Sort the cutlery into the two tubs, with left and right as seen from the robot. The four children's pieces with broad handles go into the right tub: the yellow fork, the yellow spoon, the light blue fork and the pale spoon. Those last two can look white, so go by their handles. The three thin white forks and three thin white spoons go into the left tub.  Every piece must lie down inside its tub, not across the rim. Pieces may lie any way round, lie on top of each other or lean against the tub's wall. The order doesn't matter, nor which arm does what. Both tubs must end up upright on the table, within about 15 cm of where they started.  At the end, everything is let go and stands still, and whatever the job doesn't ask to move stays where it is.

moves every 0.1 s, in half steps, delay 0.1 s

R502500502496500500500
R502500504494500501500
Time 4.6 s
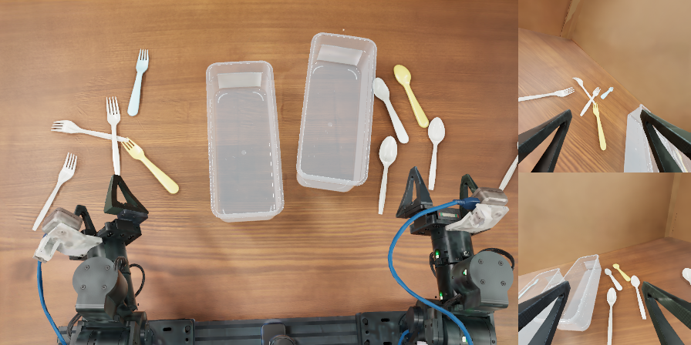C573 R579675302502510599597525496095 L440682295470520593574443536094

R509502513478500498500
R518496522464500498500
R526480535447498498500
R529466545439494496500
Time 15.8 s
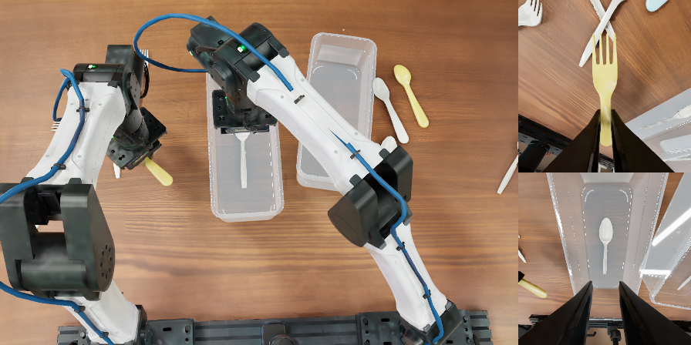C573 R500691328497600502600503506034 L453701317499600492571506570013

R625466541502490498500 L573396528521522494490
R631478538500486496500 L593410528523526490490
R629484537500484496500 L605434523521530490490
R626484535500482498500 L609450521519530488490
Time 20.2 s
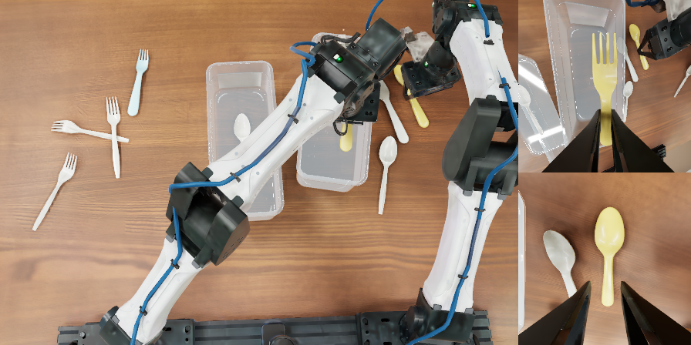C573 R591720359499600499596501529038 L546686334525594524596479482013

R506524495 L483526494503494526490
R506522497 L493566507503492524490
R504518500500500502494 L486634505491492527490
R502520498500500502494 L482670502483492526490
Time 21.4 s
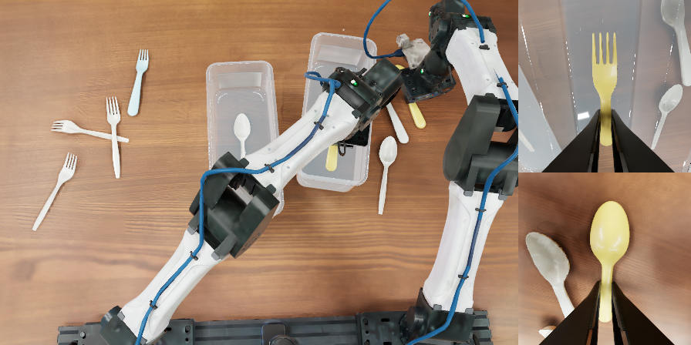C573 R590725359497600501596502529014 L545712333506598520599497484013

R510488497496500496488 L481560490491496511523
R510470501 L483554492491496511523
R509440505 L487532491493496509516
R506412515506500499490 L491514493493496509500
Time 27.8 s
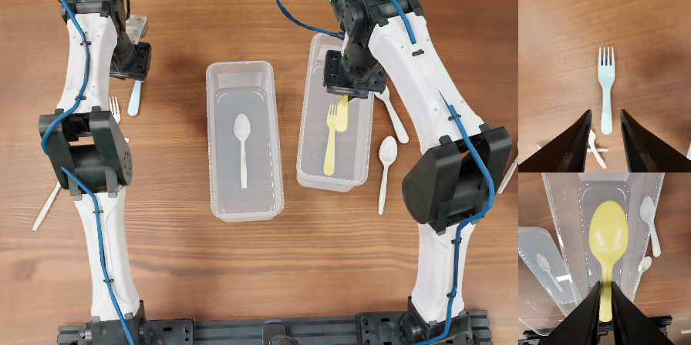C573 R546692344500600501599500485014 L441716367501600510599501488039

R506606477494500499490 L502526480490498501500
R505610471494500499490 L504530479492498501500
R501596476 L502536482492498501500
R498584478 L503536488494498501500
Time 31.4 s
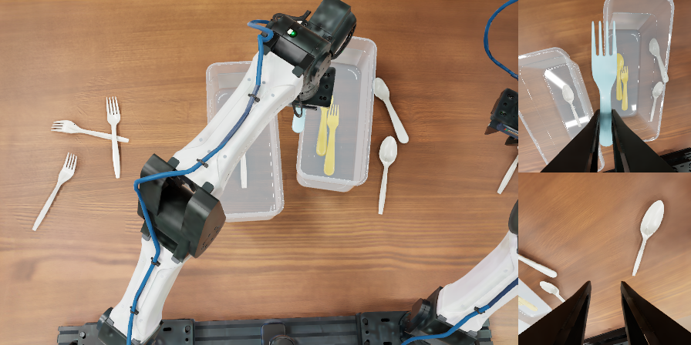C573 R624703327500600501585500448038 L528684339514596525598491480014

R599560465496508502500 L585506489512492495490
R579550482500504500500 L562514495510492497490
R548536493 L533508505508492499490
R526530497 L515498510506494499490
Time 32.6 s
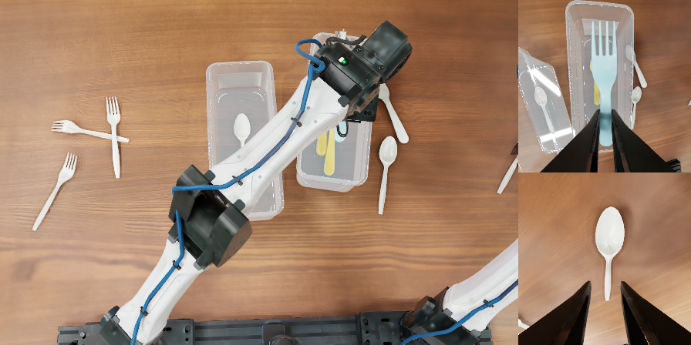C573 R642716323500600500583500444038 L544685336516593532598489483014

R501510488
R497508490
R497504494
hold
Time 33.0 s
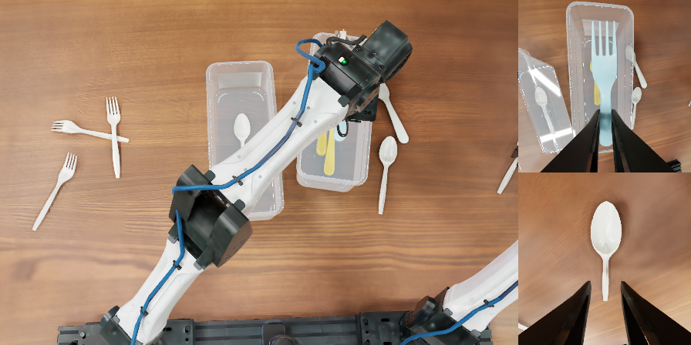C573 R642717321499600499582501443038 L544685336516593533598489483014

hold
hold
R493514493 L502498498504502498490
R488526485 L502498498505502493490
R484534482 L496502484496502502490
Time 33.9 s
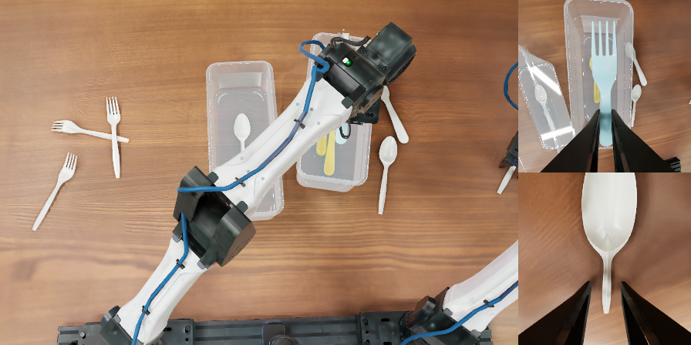C573 R640725318498600499582501443038 L544685334515594531598490483014

R496528496500502498494 L491632487480498518490
R495528492496502500486 L491642487480498518490
R495528488494502501489 L489632487482498516490
R495526486492502501485 L491598489485500514490
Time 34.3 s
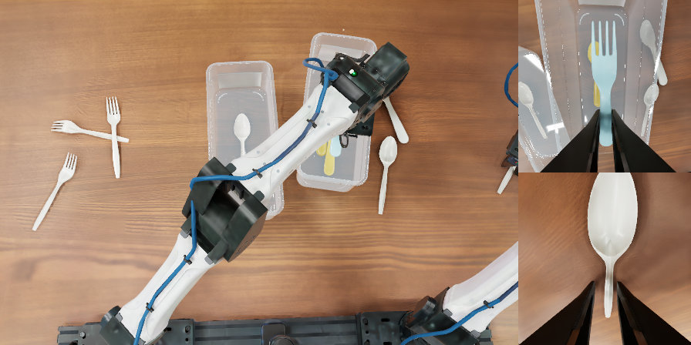C573 R640725320499600503582502443026 L544702334508597524599496484014

R494526485492502501489 L491570489487500511490
R494526485490502501482 L493550491489500507490
R494526483490502501487 L495538494492498505490
R505514493490502499493 L500522498
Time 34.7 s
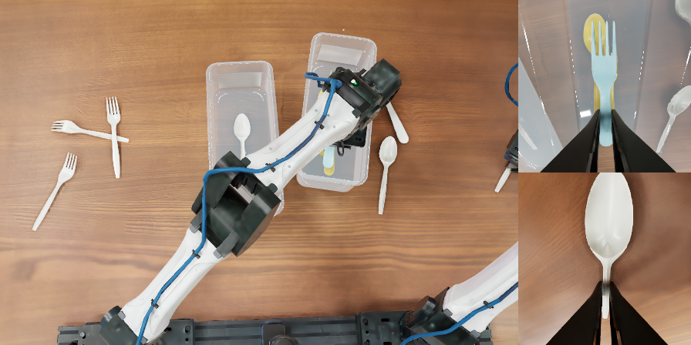C573 R640725321499600504582503443009 L543714332502598518599501485014

R515502504490502499493 L500516500496500500490
R513490507490500499493 L502508500498500500521
R507480507494500497493 L502506500498500500521
R483460508497498494493 L504498504498500498516
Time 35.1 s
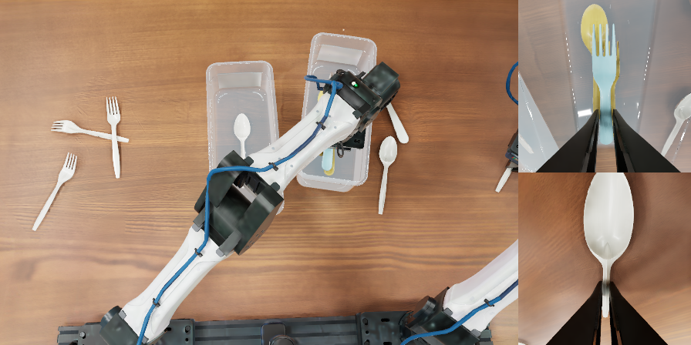C573 R640725321497600501582503443009 L543717332501599517599502485026

R461442508499494494493 L507492507500500498500
R425422512501490494493 L507476505502500496500
R397404517505486493493 L502464502502500496500
R388392522511486493493 L500440498503500494500
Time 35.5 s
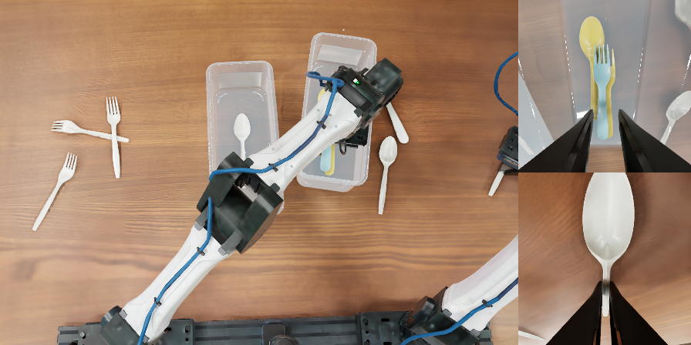C573 R632722318496600495585501447009 L544715334502598518599501485034

R383394520513486493493 L502416500507500491500
R381400515512488495493 L504392502511500487500
R378406511510490495493 L507368505514502482500
R376408511510490497493 L503352506518502480500
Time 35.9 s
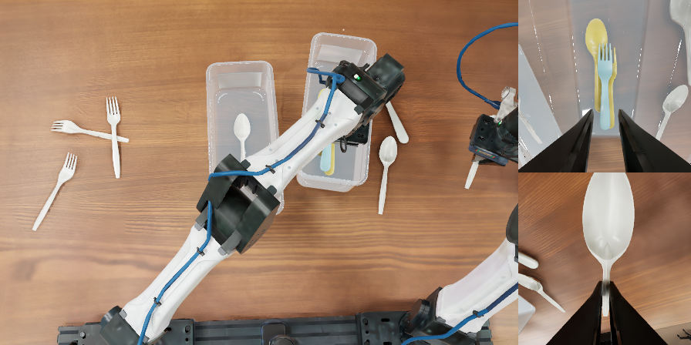C573 R612710320498600496590500457009 L543710333501598518599501485034

R376408509510490497493 L498344504520502478500
R376410509510490497493 L467350495514504484500
R376410509512492497493 L436360489505504493500
R379412515516492496493 L393388479496508502500
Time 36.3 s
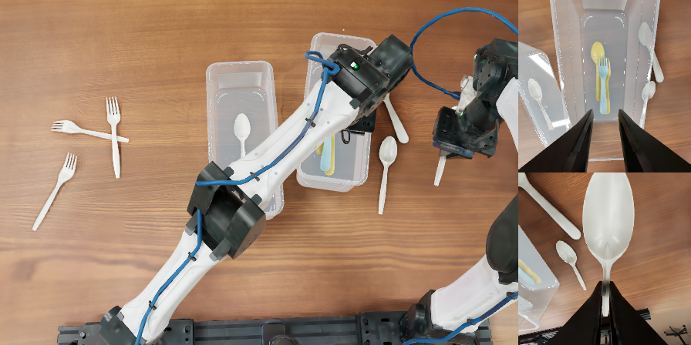C573 R591701319498600492594499466009 L542692332507597523599496484034

R380412523518492498493 L365416482493508507500
R380422525520492498493 L345442478489510507500
R378436521520492500493 L342458470486514505500
R375448515518492500493 L346472466486518503500
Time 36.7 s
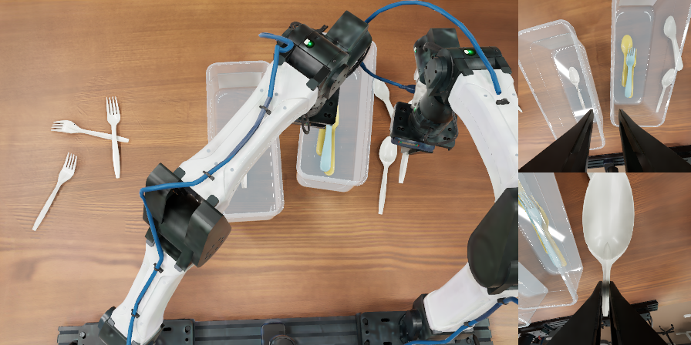C573 R571695319500600492597498476009 L520682330500598518599502484034

R375452513516494502493 L347480462488518501500
R373458515514494503493 L349486462490520499500
R373466513510494503493 L351490459492520497500
R372472511508492503493 L351504459494522497500
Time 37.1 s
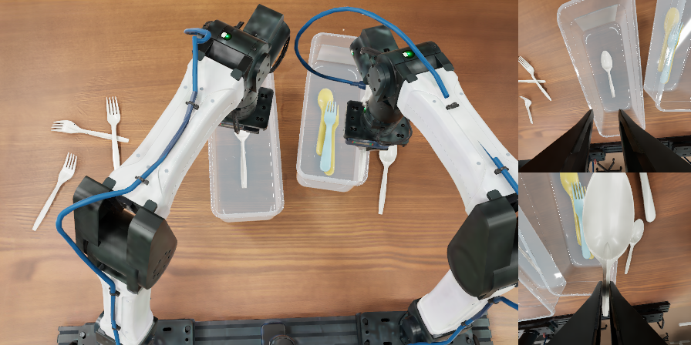C573 R551692320501600496599498484009 L493681326497599510598505481034

R372472509508492503493 L353516457495522494500
R370470510511492505493 L352530455493524495500
R368470510509490505493 L354538455493524495500
R368472508509490505493 L358542455495526494500
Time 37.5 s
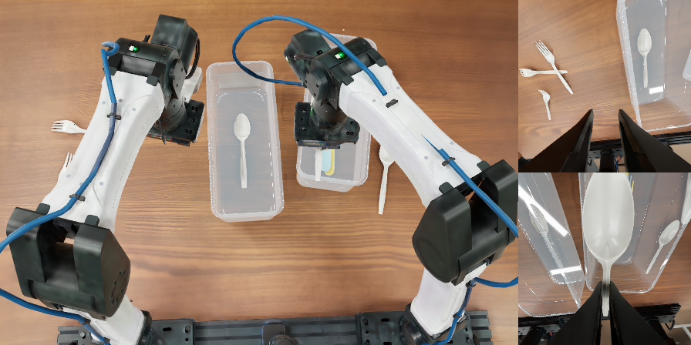C573 R531693320502600496600498493009 L466685321497600506597504477034

R368476508509490505493 L360544454495526494500
R374480505509490505493 L362544454495528494505
R382482504509492505493 L363544456497528494505
R408482504509494505493 L363546456497528494500
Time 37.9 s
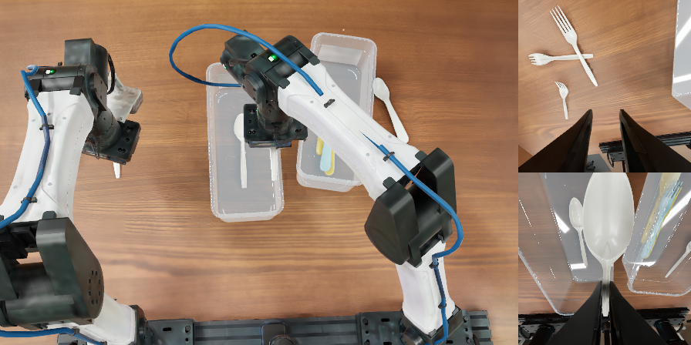C573 R511694321503600496600497502009 L440694316497600501596503473037

R430480503509496507493 L365548456497528494500
R458474502509500507493 L375558459493528495500
R472470503507502505493 L385568458491528493500
R480470500507502505493 L416570465491526491500
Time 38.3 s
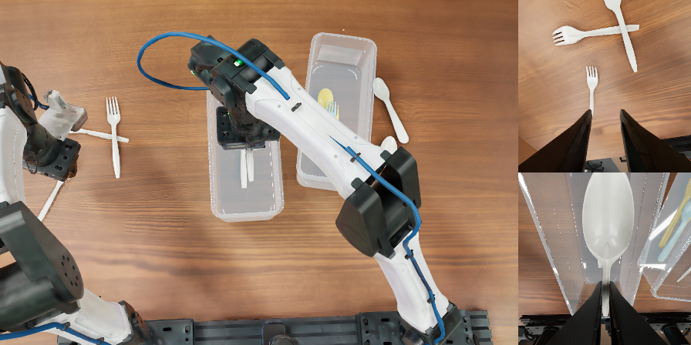C573 R502695321503600497600497504009 L414701311497600501595504468038

R482472502507500505493 L441564474495522492500
R482472500507500505493 L474552485497518494500
R482472500507500505493 L495544486499512494500
R486478497507500505493 L506534483497508492500
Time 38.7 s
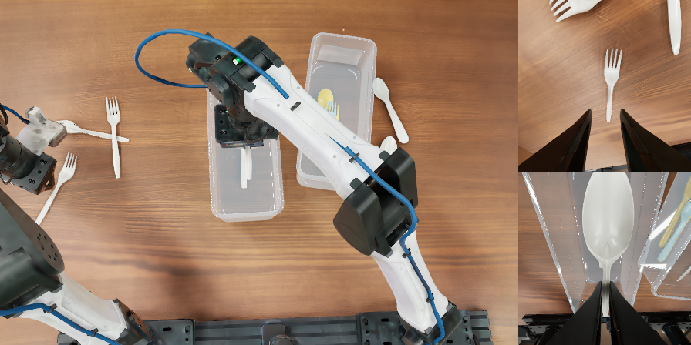C573 R501694321502600498600498504009 L403710309497600499592502461038

R494486497 L510528481497504492500
R500490498 L510520483497504492500
R502490500 L510516483497502492500
R502490500 L510516483497502492500
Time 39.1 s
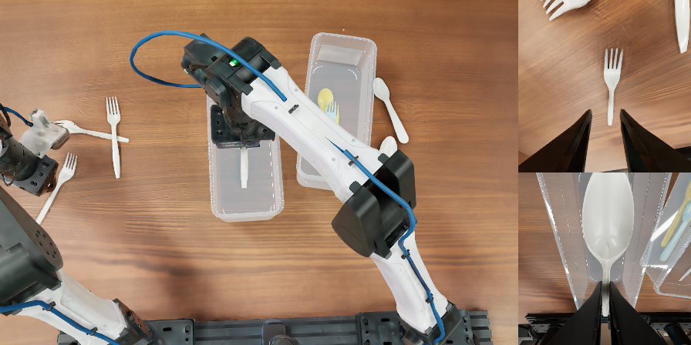C573 R500693321501600498600499504009 L403712309497600499591502459038

R502490500 L508514483499502492500
R502490500 L508514483499502492500
R502490500 L509510489499502494500
R502492498 L508504497
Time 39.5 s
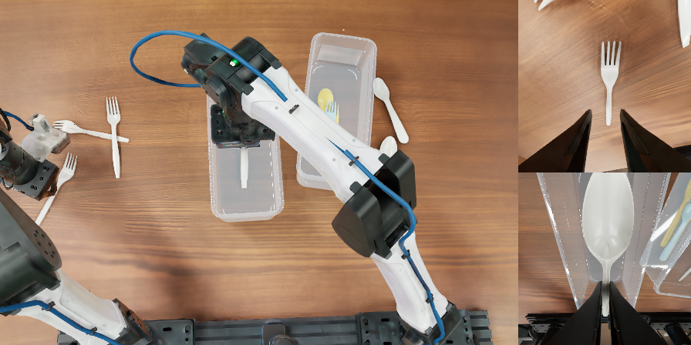C573 R500693321501600499600499504009 L403714307499600497591500459038

L506502501
L504500502
hold
hold
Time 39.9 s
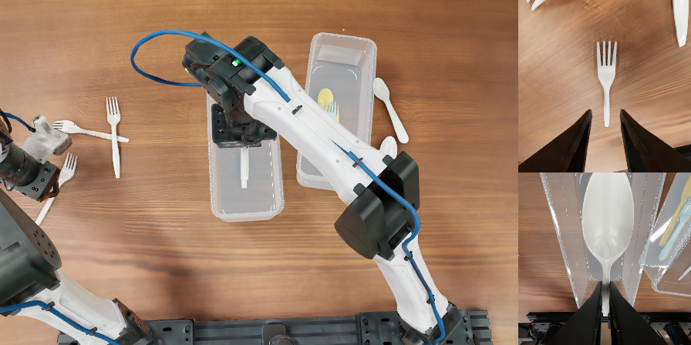C573 R500692321501600499600499504009 L404714307501600498591499458038

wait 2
R502530498 L500518496
R506560495 L499536492500498500500
R509592491 L501544486
R511606491496498496493 L500544482
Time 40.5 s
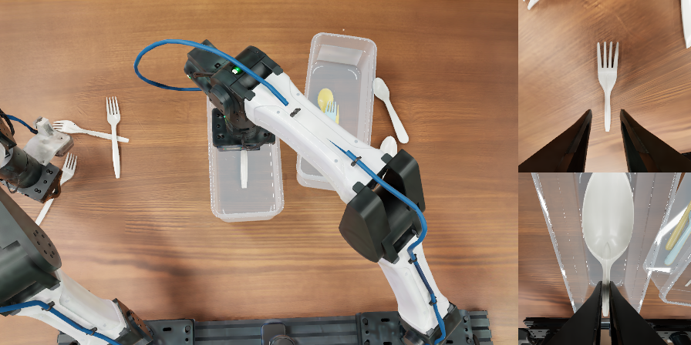C573 R499698321499600501600501504009 L404717307500600499591500458038

R509600493496498496493 L501538486
R506592495496496496493 L499534492
R504572498496496496493 L500530496498498498494
R506562497493496495493 L500528496498498498494
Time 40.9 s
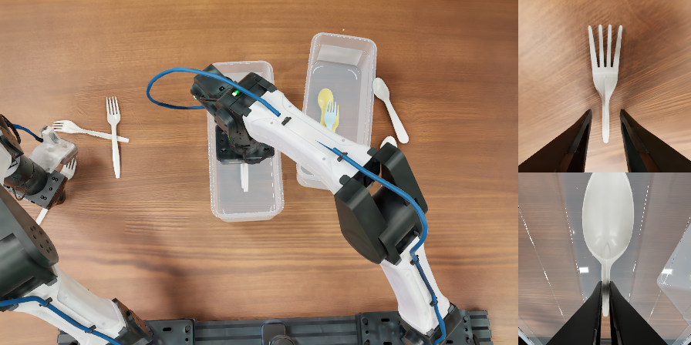C573 R500712321498600502600502504009 L404723305500600499591500458037

R508562495493498493493 L499522494498498498486
R507566493491496493493 L499522492496498500489
R511564491491496493493 L499520490496498500485
R511558491491498493493 L499520488494498501489
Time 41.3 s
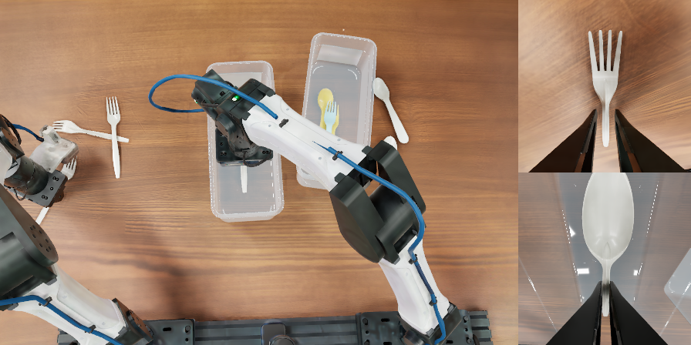C573 R499717321498600503600502504009 L404723306501600501591499458021

R509548493491498493527 L499520486494498501483
R509542493491498493527 L497516486492498501487
R504524498491498493518 L497508486492498501494
R500506504493498495500 L497502486492498503494
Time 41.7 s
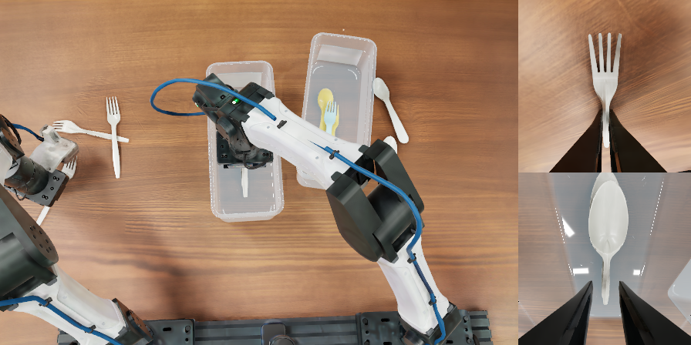C573 R500719321498600502600502504034 L404723306501600501591499458007

R497476506496498496500 L501484488492498503494
R491446511 L503468490494496503494
R491412513 L524438497494494503494
R488384515 L539410512501490506494
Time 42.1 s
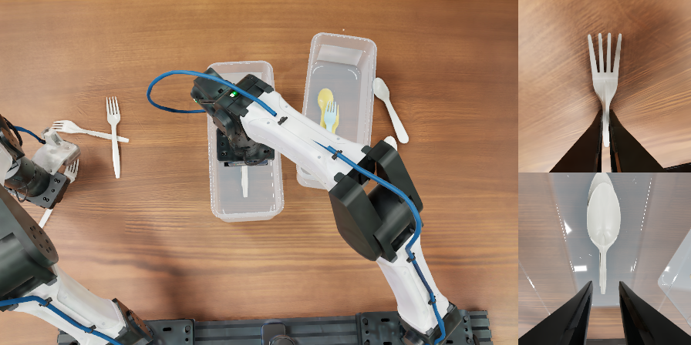C573 R501712320502600498600498504034 L406723303504600497591495459007

R488378517 L562386534507486511494
R490388517505498506500 L577374546514480515494
R515428512502500504500 L591376545512474515494
R537468510500502504500 L597380542511470513494
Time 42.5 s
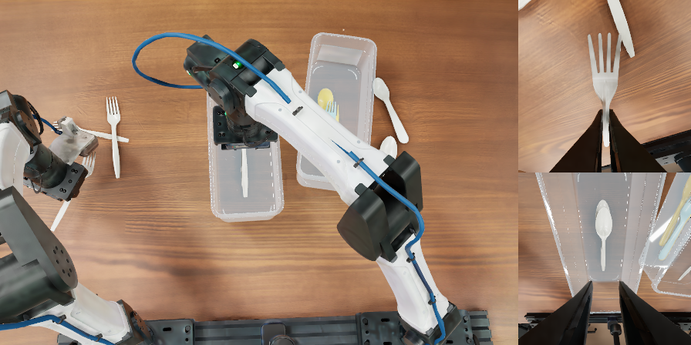C573 R500691320500600500600500504034 L420709304505600494592493461007

R584496499498506502500 L599390542511468511494
R622492497498510504500 L601396540511466511494
R648484494501514508500 L604418537511464509494
R654488490499512508500 L606434535511464509494
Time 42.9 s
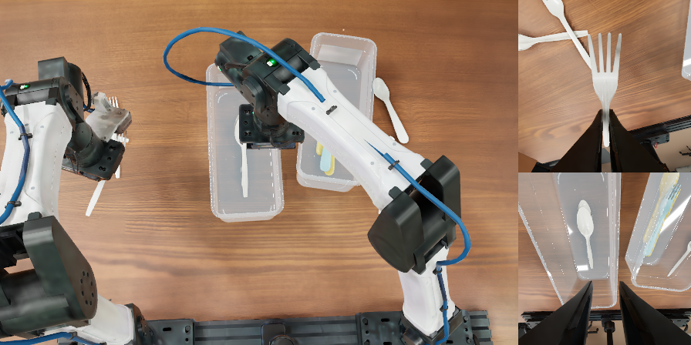C573 R514689319500600501600500499034 L440696309503600494595495468007

R653498484497510508500 L608452533511464509494
R649504484495508509500 L608462533511464507494
R647506484495508511500 L610472531509464507494
R645508485497508510500 L610482529505464506494
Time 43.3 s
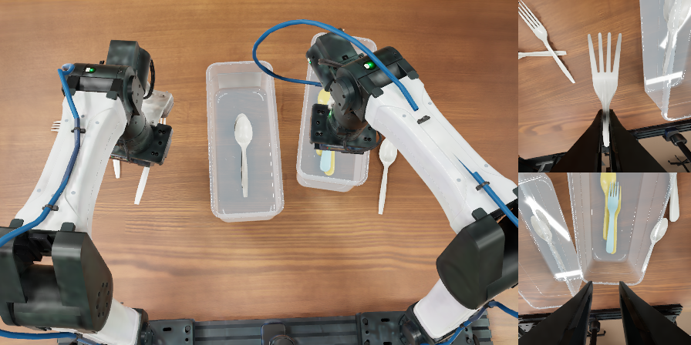C573 R541688317498600502599503487034 L460690313502600497597498478007

R637524484497504512500 L612488528503464506494
R627542485497502512500 L612488530503464506494
R595574486495498511500 L612486530505464506494
R567594487495496511500 L612486530506464503494
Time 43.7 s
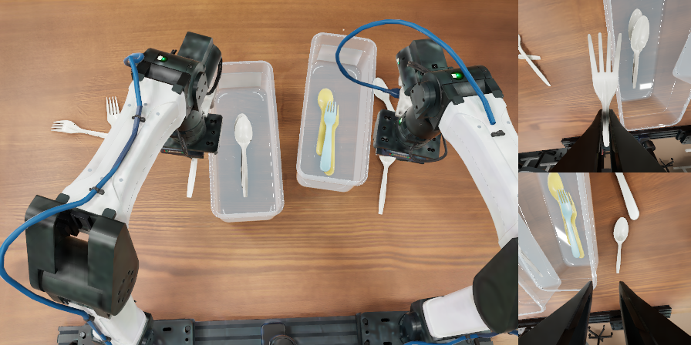C573 R566692316495600504597506478034 L480690316501600496599498488007

R533606486493492509500 L597488528506468503494
R513610489493492509500 L583488525506470503494
R501600490491494507500 L554488520504476504494
R498590484487496507500 L534488517504482504494
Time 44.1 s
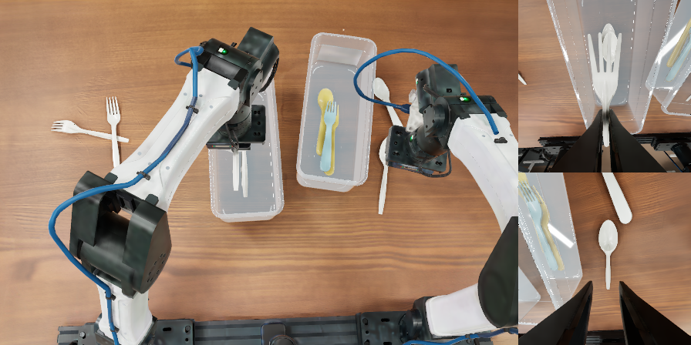C573 R572707316493600506598508479034 L497690319501600497600499499007

R501560486488498505500 L515488512504486504494
R501540488491498507500 L507488511506490503494
R499526492491500507500 L505488510504494504494
R499522494491500507500 L503488510504496504494
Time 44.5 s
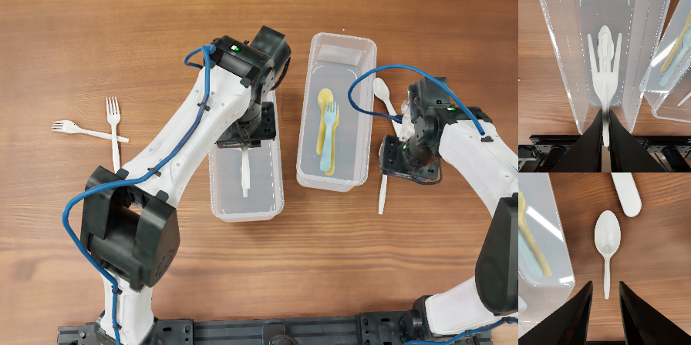C573 R572714315493600505598508480034 L500690319501600497600499505007

R499520494490500505500 L503488510504498504494
R499520494492500505500 L503490510504498504494
R499518494492500505500 L503492508504498504494
R501518494492500505500 L498496504
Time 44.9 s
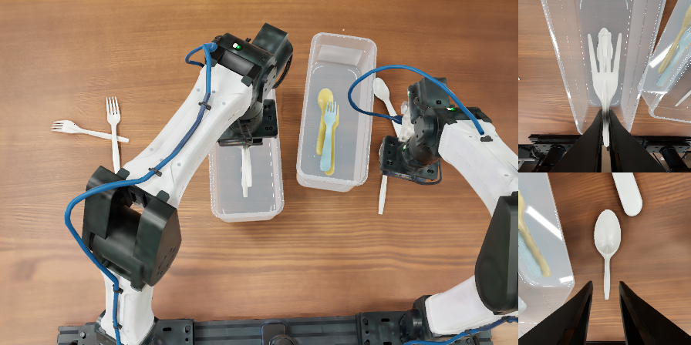C573 R572715314493600504598508480034 L500689320501600498600499506007

R502514496492500505500 L496498502
R500508498
hold
R498498504
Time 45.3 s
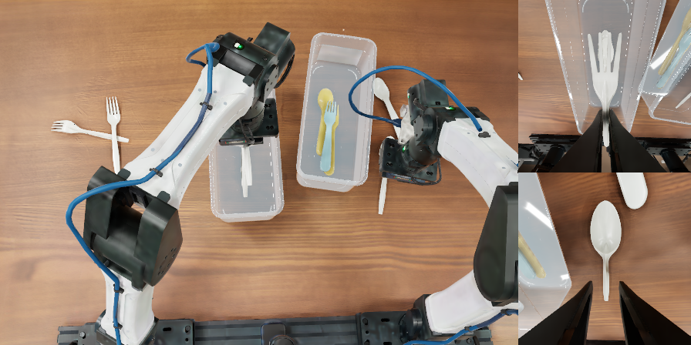C573 R572717313491600501598509480034 L500689320500600499600501506007

R500496504
R500496504
R501496506
R501496506
R501496506
R501496506
R500498504
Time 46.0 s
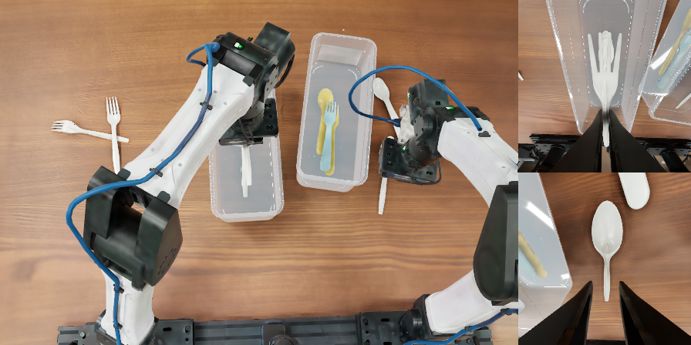C573 R572717314490600501598510480034 L500689320499600499600501506007

hold
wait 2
R500512500 L498530498
R500524500 L493560495
R499534494500500500500 L489596487498500496494
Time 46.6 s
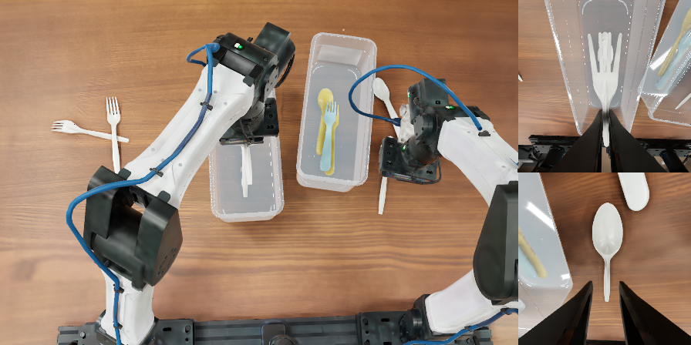C573 R572718314490600501598510480034 L500691321500600500600500506007

R499542488 L486612479495500494494
R500546478 L492602483497500490494
R499546472494500501500 L495588486495502488494
R499542472494500501500 L497566488495502488494
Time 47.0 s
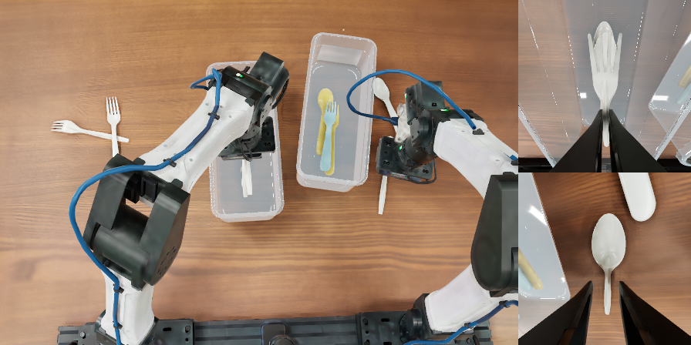C573 R572722316490599504598510480034 L500708321502600502600498507007

R499538474494500501500 L497554486493502491494
R499530474492500501488 L494550483491502495494
R499524474492500501488 L494546485492502497494
R497520474494498501484 L492542483492502497494
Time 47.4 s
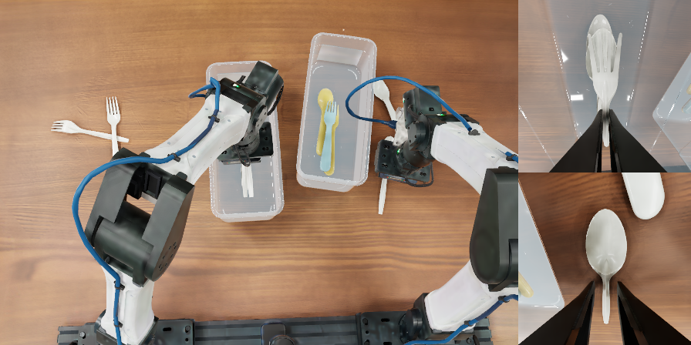C573 R572725316491599504597510480026 L501715322506600503600494506007

R495520474494498501489 L492536483494502497494
R495520472492498501483 L490526483494502497528
R495518472492498501488 L490520485494502499528
R495510472492498501494 L497500492494500499518
